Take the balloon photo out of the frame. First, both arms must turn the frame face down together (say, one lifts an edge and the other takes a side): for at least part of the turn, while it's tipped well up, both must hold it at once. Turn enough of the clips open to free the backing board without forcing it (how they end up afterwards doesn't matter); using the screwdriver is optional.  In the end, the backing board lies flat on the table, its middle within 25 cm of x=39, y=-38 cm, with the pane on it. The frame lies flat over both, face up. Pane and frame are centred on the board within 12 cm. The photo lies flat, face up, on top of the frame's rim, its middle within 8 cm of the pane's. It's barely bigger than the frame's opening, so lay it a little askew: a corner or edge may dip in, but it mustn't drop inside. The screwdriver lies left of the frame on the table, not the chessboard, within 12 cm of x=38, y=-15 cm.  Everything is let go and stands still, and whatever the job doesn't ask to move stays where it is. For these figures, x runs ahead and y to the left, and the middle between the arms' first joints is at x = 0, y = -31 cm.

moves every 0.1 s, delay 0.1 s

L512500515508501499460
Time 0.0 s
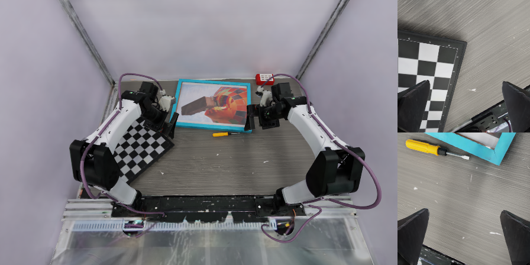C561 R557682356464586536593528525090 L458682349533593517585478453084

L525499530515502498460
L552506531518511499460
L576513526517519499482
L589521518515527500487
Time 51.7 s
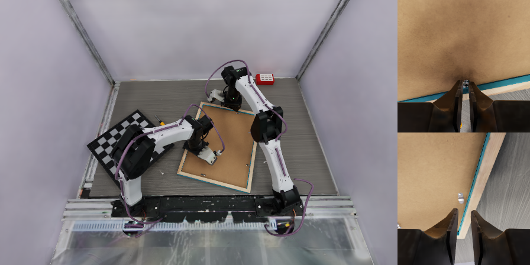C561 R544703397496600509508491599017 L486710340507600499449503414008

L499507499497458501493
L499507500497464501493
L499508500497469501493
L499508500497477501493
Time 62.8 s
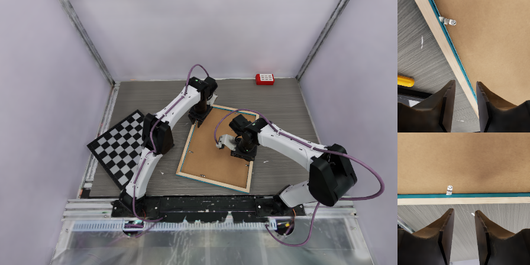C561 R551701325495600505525497597027 L493698374501599511571507430026

R495510491496503501500 L511511530502571499500
R494506495497502502500 L515512531504570498500
R494505496498501502500 L517512529506570499500
R495505496497501501500 L512512516502560500500
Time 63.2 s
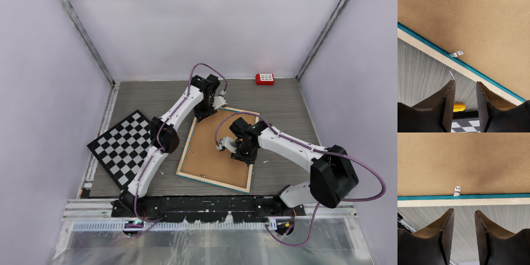C561 R551702324494600504526497597027 L495699382507599513523511403026

R496505496497501501500 L507513505499551501500
R496504496 L504513498496536500500
R497504497 L503506495497526498500
R499504498 L508490501501516494500
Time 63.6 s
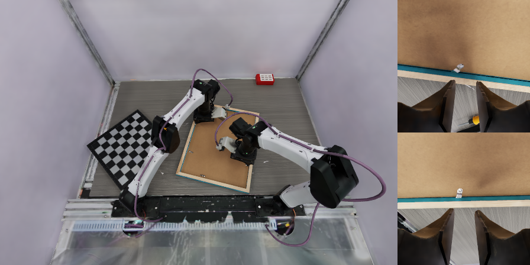C561 R550702323493600503527499596027 L493707381503600503483503402026

R500503499 L510485502502510493500
R501502500 L511484505503506492500
L510486504502504493500
L510486504502504493500
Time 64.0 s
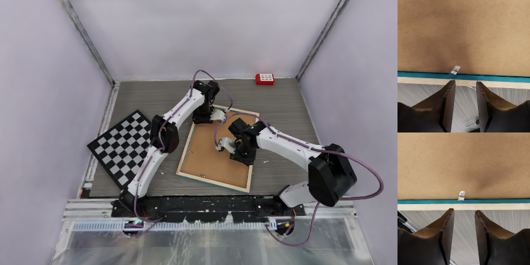C561 R549703323493600502527500596027 L493706381504600503478504402026

L510486504502503493500
L509489503502502494500
L506491502501501495500
L503493501501501497500
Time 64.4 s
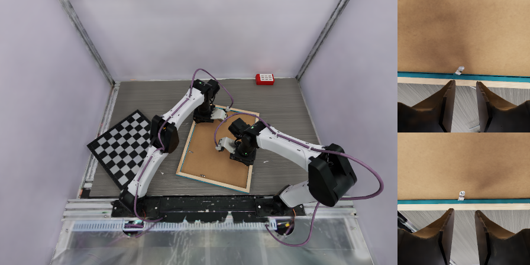C561 R549703323493600502527500596027 L496704381509600503476506403026

L501496501
hold
L498503501
L498504500
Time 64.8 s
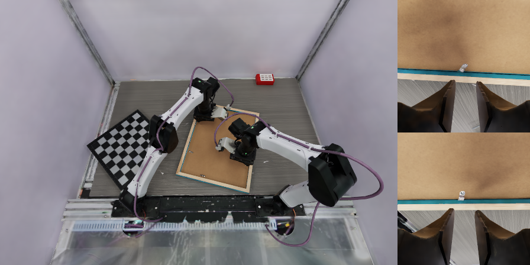C561 R549703323493600502527500596027 L496702382511599505475507403026

L498504500
L498504500
L498504500
L498504500
L498504500
L498504500
R492505506503508502500 L500506501500517503500
R483510512505516504500 L501510503500535504500
R488518510504515504500 L502513503500537504500
R494522505503511502500 L502516502500533504500
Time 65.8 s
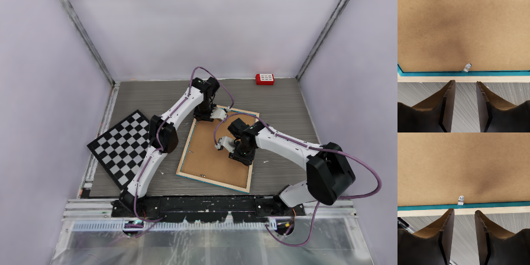C561 R547706325492600504535499594027 L497702383511599505457509410026

R503521497501506500500 L502524504499521503500
R506518494499504498500 L503530507500513502500
R504510498500503499500 L499532504498507502500
R503507499500503499500 L493540496494504505500
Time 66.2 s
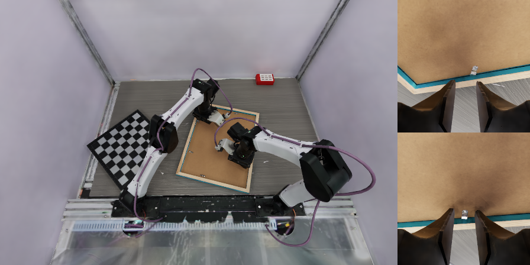C561 R548711323493600503538500592027 L498705385511599504442510419026

R502507499 L491538491493502506500
R502507499 L492531491493501505500
R502507499 L494523494495501503500
R502507499 L496518496497501503500
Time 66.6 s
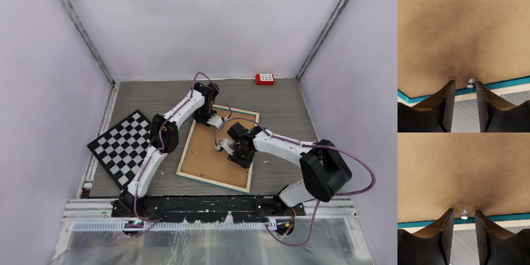C561 R548711323493600503539500592027 L497710383508600501441506420026

R502507499 L496518496497501502500
R502507499 L495518496496500503500
R502507499500501499473 L494517495496500503474
R503507499500501499473 L494516495496500503474
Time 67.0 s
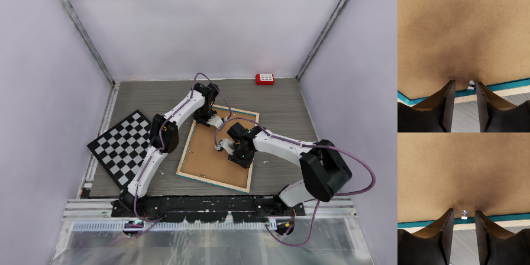C561 R549711323493600504539499592017 L496710383508600500441504420017

R503508496499506500483 L496515498498496502483
R503506495499510500494 L498515502499492500494
R502506495499521500494 L498515502500480499494
R501506494498531500494 L499515502500470498494
